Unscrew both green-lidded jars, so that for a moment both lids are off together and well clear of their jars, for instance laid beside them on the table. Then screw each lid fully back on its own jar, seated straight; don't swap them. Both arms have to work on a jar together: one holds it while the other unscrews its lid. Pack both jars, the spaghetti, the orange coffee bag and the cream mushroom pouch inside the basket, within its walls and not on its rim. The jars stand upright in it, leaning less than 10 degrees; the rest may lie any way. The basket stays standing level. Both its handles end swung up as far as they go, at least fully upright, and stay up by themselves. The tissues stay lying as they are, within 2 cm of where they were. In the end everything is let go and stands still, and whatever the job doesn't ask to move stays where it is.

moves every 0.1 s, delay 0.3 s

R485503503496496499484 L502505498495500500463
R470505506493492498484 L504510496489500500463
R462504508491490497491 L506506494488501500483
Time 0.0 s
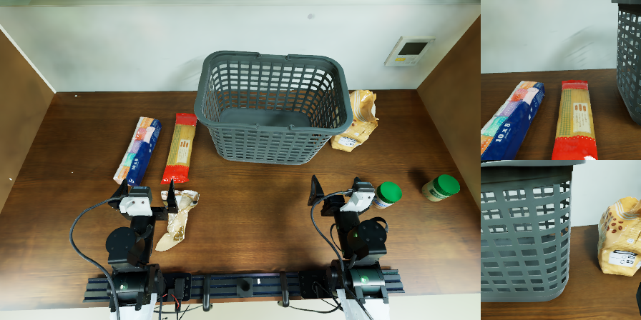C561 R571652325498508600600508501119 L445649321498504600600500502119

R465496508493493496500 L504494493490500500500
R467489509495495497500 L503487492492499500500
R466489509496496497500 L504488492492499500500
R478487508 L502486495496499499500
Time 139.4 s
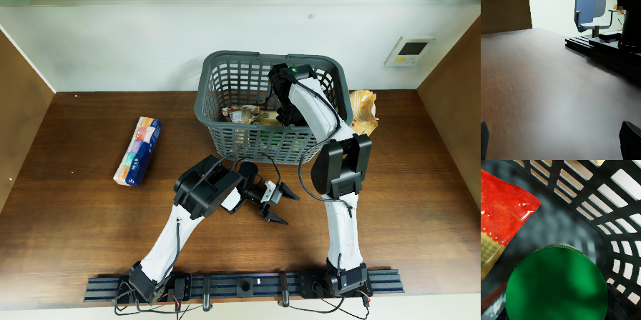C561 R554667374535593512555490417066 L549688310589504454454498411088

R511490504507503500490
R511489504507503500490
R511492504506502499490
R511493504505502499490
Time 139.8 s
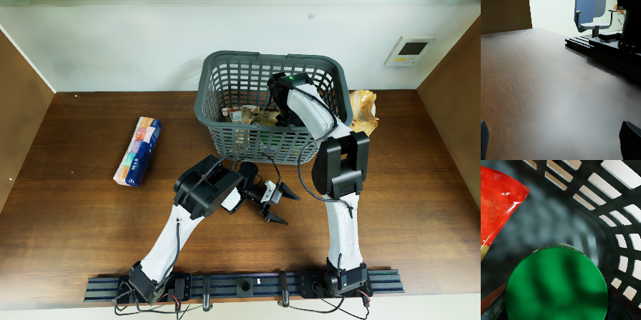C561 R554673372534593510553489416066 L549688310589504454454498411088

R511496504504502499490
R511499504504502499490
R511498504504502499490
R511498503503502499490
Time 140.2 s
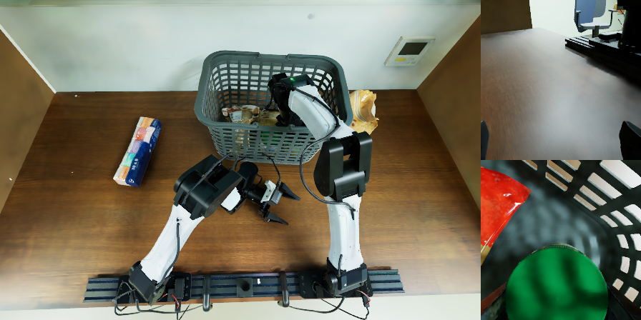C561 R554674372534594511552491415066 L549688310589504454454498411088

R511498503503502499490
R511498503503502499490
R511498503503502498490
R511498503503502498490
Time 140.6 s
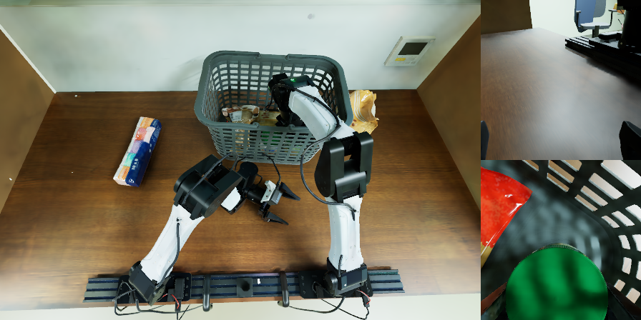C561 R554674372533593512552493415066 L549688310589504454454498411088

R510498502502502498490
R509498501
R507498500
R505498500
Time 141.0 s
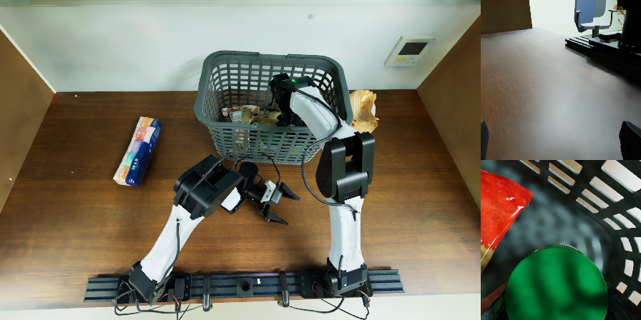C561 R555674373533593514552495415066 L549688310589504454454498411088

R503498500
R501498500
hold
hold
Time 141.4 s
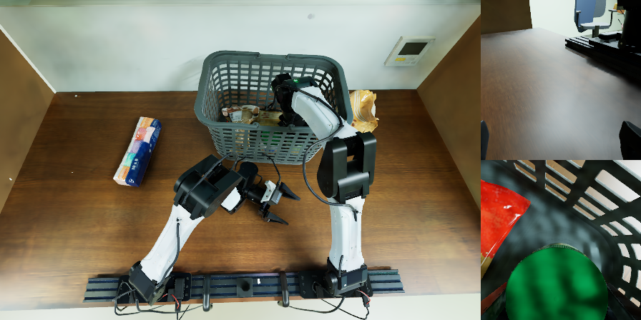C561 R556674373534593514551494414066 L549688310589504454454498411088

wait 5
R499498501
hold
R499498501500500501515
R499499501500500501515
R499498502501500501511
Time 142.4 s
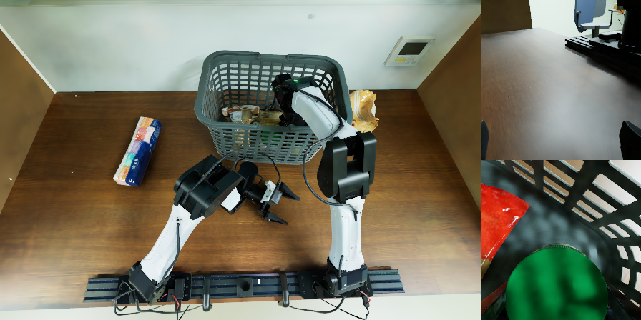C561 R557674373535593514550494414066 L549688310589504454454498411088

hold
hold
hold
R499487501
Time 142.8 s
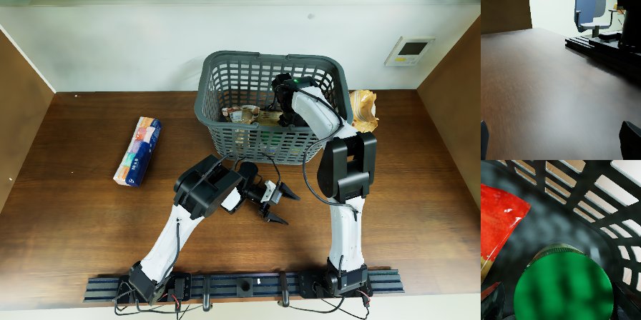C561 R556674373535593514550495414079 L549688310589504454454499411088

R499475502501499500500
R498464508504495499500
R498461515507492497500
R499458519508489495500
R500456521508488494500
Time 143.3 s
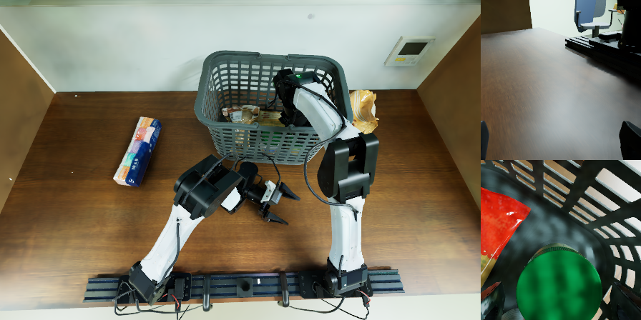C561 R557668373535592515550495413079 L549688310589504454454499411088

R501474515505490494500
R500497510501493495500
R499514504496496496500
R498515503496497497500
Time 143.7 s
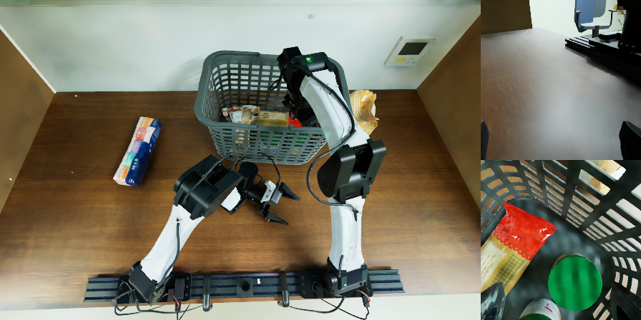C561 R558648379536589530557505418079 L549688310589504454454499411088

R497515503496497498500
R497515503496498498500
R497513503497498498500
R497508502
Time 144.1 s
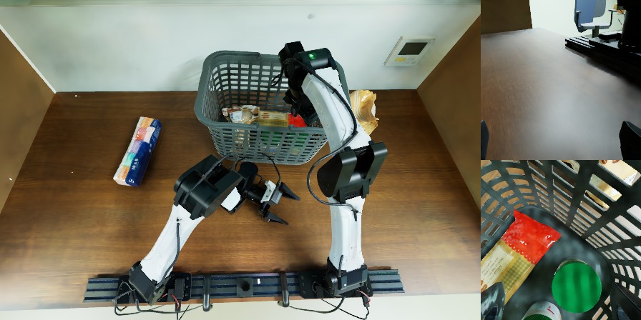C561 R558648379536588530558503419080 L549688310589504454454499411088

R498501501
R497499500
R498499500
R498499501
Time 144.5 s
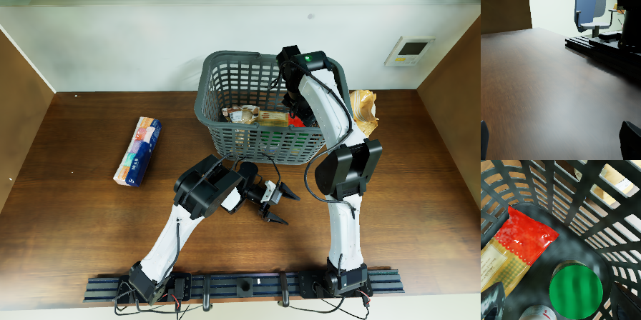C561 R558652380538589527560500420080 L549688310589504454454499411088

hold
hold
hold
R499481509505493500500
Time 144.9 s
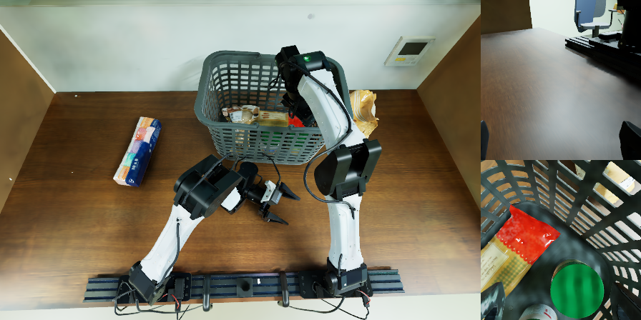C561 R557652380538588528560500420080 L549688310589504454454499411088

R498464518509487499500
R499445512511481498500
R500436501510479497500
R508433487508478497500
R515420479510477499500
R526428478508479500500
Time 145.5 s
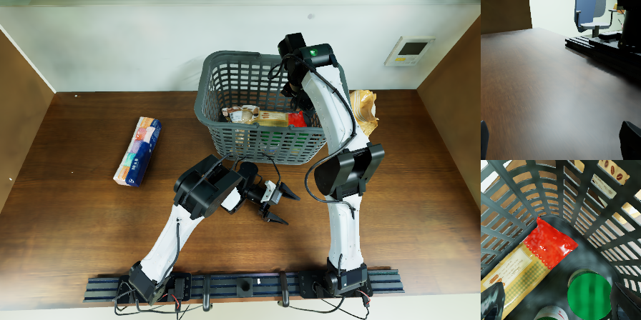C561 R556642385534585540569506428080 L549688310589504454454499411088

R535448481504482500500
R539469486500483500500
R537487489497483501483
R536493489497483502483
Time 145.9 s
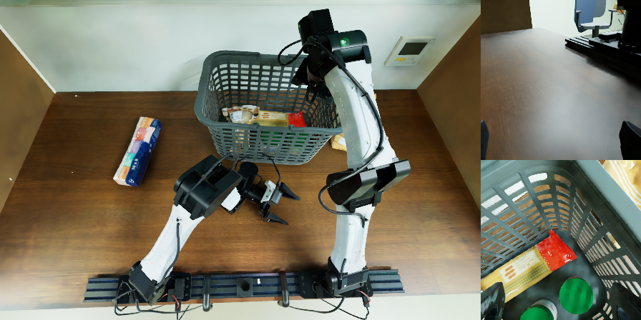C561 R563619381526579555583510446080 L549688310589504454454499411088

R536494488498484502491
R523493489499487502500
R522495489499487503500
R525497489499486503500
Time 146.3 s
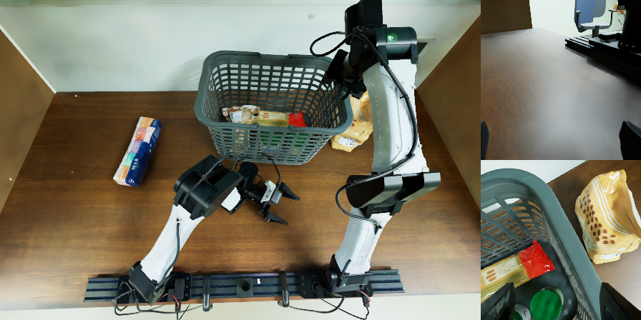C561 R576618380522580555588508454063 L549688310589504454454499411088

R531499489499485503500
R524496489500488503500
R520499490500487503500
R521504491500486503500
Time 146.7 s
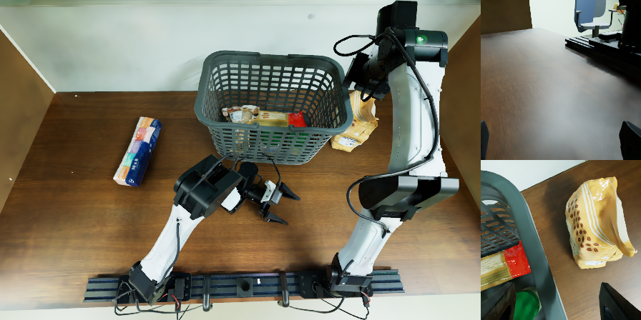C561 R590619378516582555592507463063 L549688310589504454454499411088

R526509491500485503500
R520504491500488503500
R515508492500487503500
R514515495499486503500
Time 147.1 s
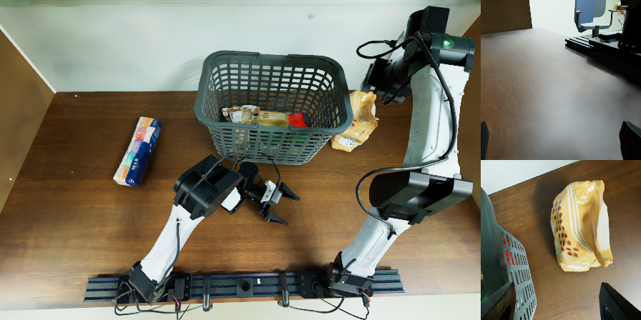C561 R599622378512583554595506469063 L549688310589504454454499411088

R516523496497486503500
R514519495498489503500
R510523498498489504500
R507526499497490504500
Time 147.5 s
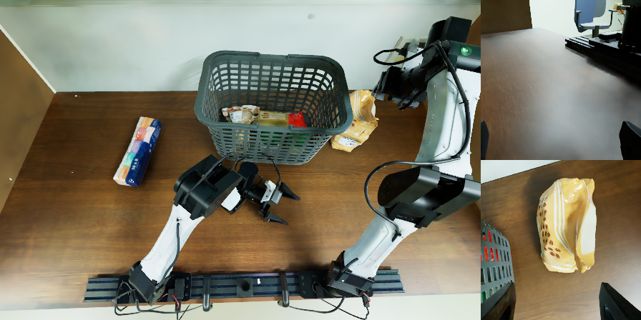C561 R608626376507584553597505478063 L549688310589504454454499411088

R505525499497491505500
R506523499497492505500
R504520499498493505500
R503518499498494505500
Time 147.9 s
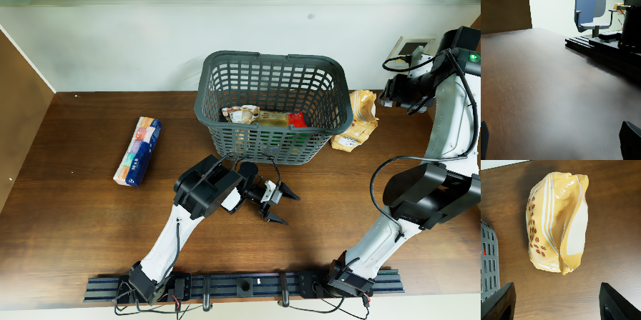C561 R613631375504585552599504486063 L549688310589504454454499411088

R501516498498495505500
R501515498498495505500
R501515498499496505500
R502515498499496505500
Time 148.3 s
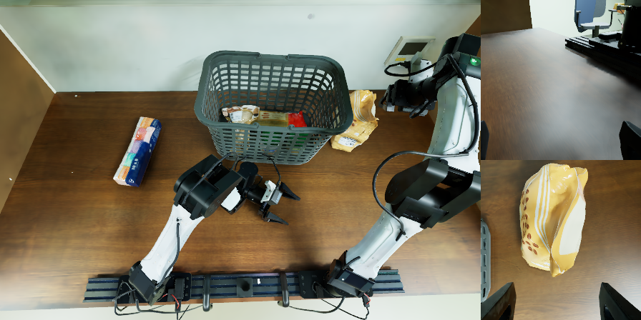C561 R616635375502586551599503490063 L549688310589504454454499411088

R500513498499497505500
R498510498499497505500
R496510499499498505500
R496510499499498506500
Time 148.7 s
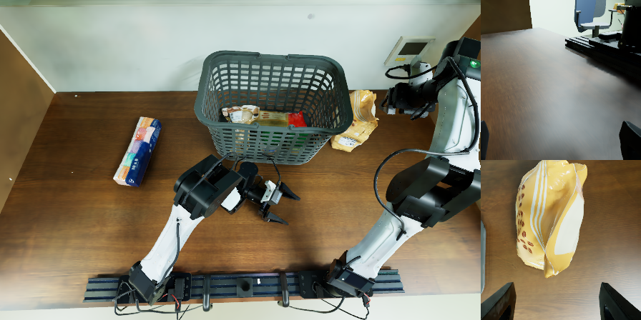C561 R618637375501587550600503493063 L549688310589504454454499411088

R496509498499498506500
R496509498499498506500
R497507498499499505500
R498505499500499503500
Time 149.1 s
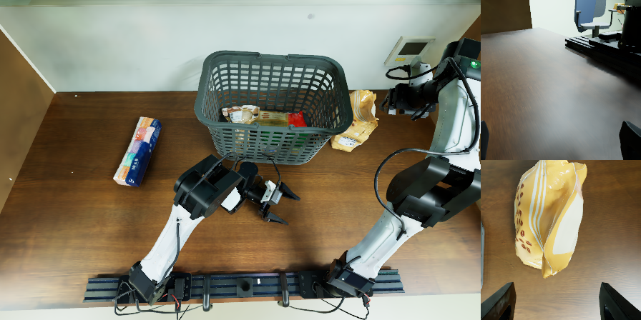C561 R618637375501587550600503494063 L549688310589504454454499411088

R498502499
hold
R500497500
R501497500
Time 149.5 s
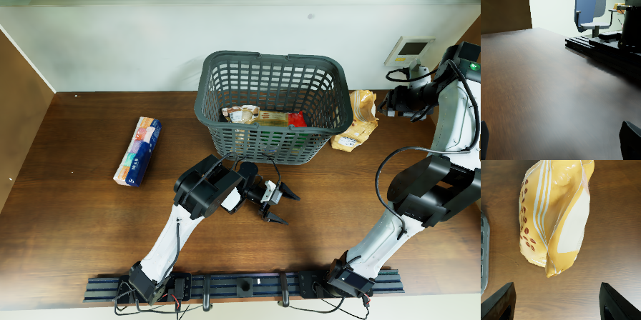C561 R617640375496587548600508495063 L549688310589504454454499411088

R501497500
R501496499
R501496500
R500496500
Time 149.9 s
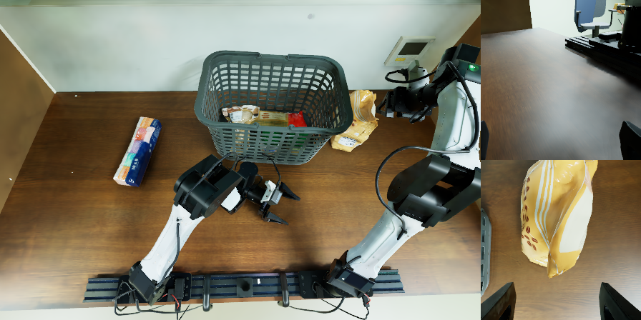C561 R617640375495587549600508495063 L549688310589504454454499411088

R500496500
R500496500
R499510505500503499500
R497524511500505499500
R496534509498508501500
R494537508497507501500
R494536509498505501500
R495528506499504500500
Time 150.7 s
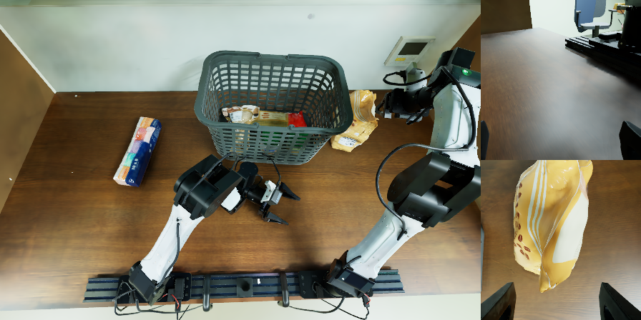C561 R618646378497586550600507494063 L549688310589504454454499411088

R495521502498503500500
R496514501497502500500
R496507501
R497505502
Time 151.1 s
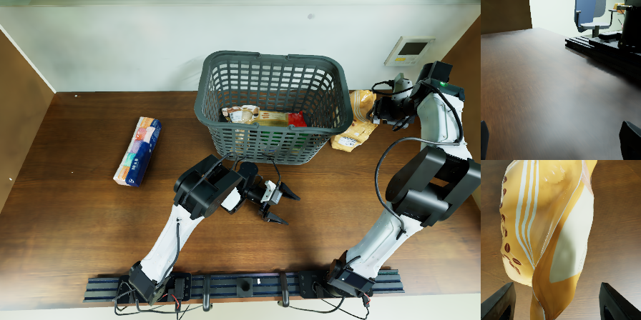C561 R618656381498586551599507491063 L549688310589504454454499411088

R497506502
R497505502
R497505502
R497505502
R497505501499502500460
R499505501499502501460
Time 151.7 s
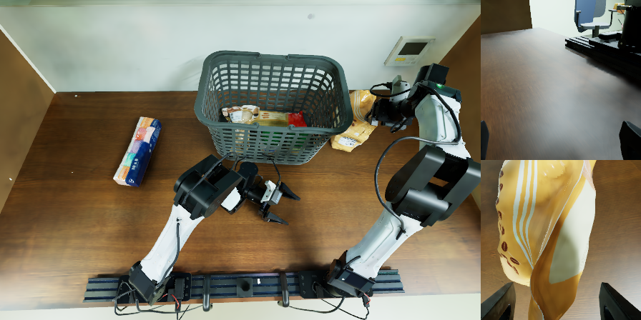C561 R617658381499587550599507490063 L549688310589504454454499411088

R500505500499501501460
R500505499499501501475
R500505499499500501477
R500505499499500501478
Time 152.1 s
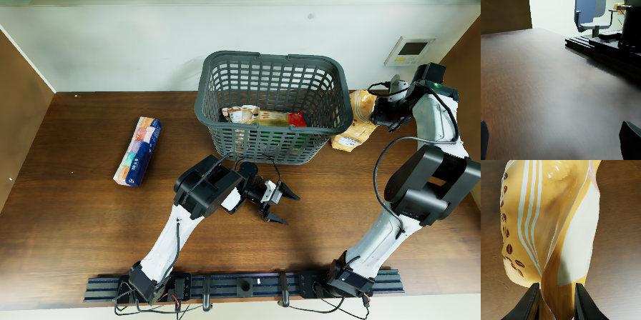C561 R616658381499587550599507489024 L549688310589504454454499411088

R500505499499500500478
R500505499
R500505499
R500495499
R500486499
R500467500
R501450501
R502454504504500498490
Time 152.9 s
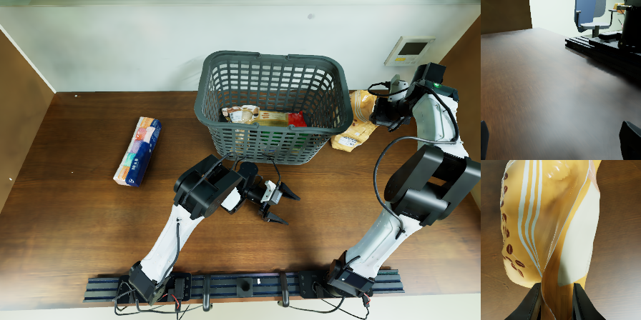C561 R617657381499587549599507489023 L549688310589504454454499411088

R504461510508499497490
R502468509509499497490
R501472507508499498490
R500473507507499498490
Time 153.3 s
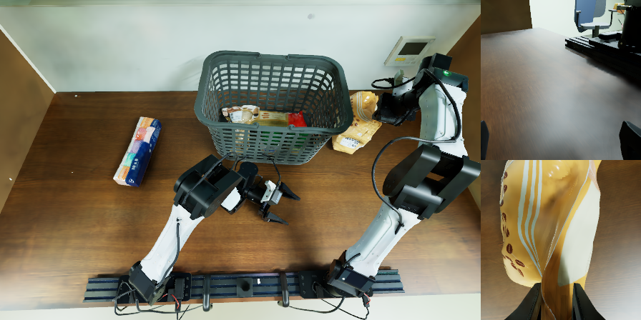C561 R616652379498590543599508487023 L549688310589504454454499411088

R500473507508499498490
R500476506507499498490
R499483503505499499490
R498484502504499499490
